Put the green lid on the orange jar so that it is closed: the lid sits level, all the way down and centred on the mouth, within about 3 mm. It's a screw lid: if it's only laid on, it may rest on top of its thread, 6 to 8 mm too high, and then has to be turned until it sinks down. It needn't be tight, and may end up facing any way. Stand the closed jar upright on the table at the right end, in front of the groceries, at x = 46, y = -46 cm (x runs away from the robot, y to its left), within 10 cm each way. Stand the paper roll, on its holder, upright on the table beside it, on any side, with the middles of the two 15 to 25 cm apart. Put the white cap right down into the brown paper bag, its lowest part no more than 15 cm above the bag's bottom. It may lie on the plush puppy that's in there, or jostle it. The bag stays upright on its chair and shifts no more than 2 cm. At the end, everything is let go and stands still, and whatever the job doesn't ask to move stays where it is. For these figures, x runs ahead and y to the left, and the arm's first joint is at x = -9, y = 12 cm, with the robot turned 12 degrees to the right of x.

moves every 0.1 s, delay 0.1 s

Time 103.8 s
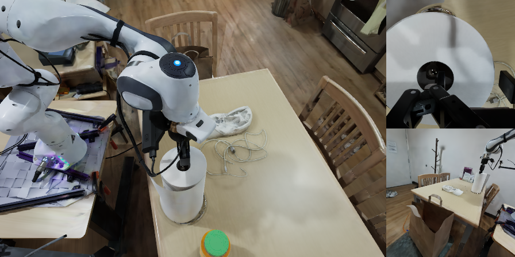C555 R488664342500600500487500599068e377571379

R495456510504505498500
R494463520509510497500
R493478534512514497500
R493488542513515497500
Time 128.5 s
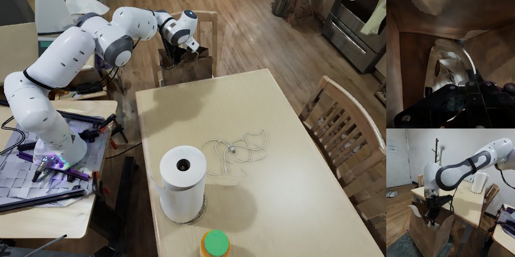C555 R468739530472596510470482594003e418629436

R498497499
R498498498
R498498498
R498498498
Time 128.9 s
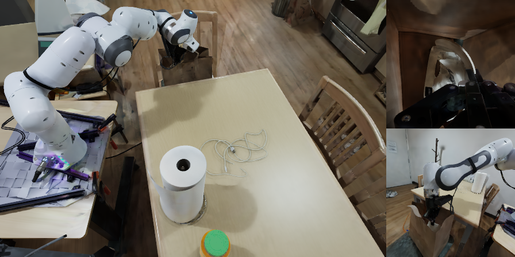C555 R468738531473596510470482594003e418629436

R498498498
R498498498
R499498499
R499498499
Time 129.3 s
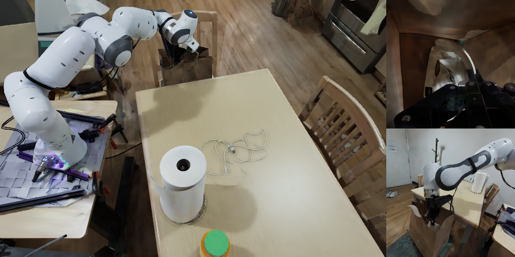C555 R467738530472596509471482594003e418629436

R499498499
R499498499
R499498499500500500537
R500499499499500500537
R499500499499500501535
R499500499500500501526
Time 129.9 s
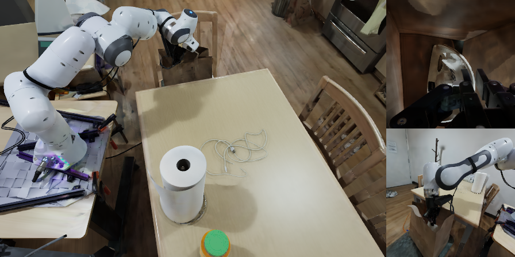C555 R467738530472596509471483594018e418629436

R500501500500500500517
R501502500500500500508
hold
hold
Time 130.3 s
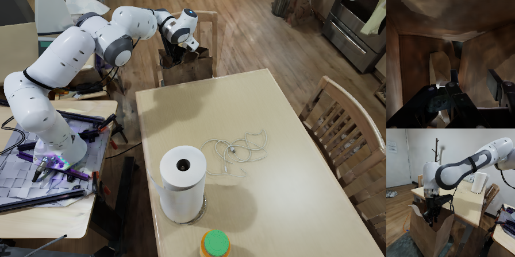C555 R467738530472596509471483594040e418628436

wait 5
R500489499
R500476499
R499464499
R497454498
R494450498
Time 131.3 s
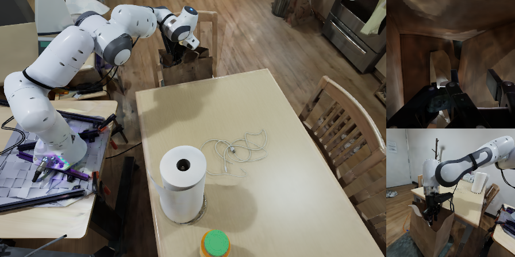C555 R468732530472596509470483594040e417626435

R492450497
R488452495
R486454493
R483456491
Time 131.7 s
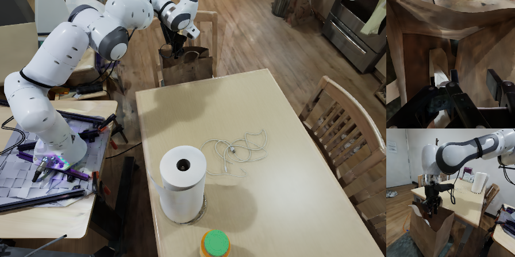C555 R469719530473596508470483594040e415620434

R481456490
R480456489
R479456488
R478456488
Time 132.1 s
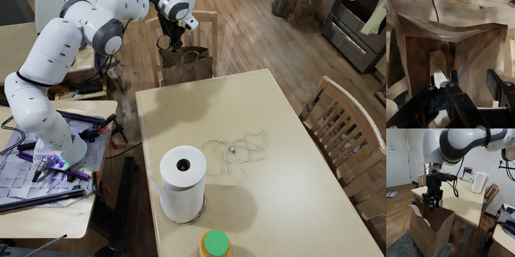C555 R467707529473596508470484594040e413612431

R478456488
R481469490
R485482492
R487493494
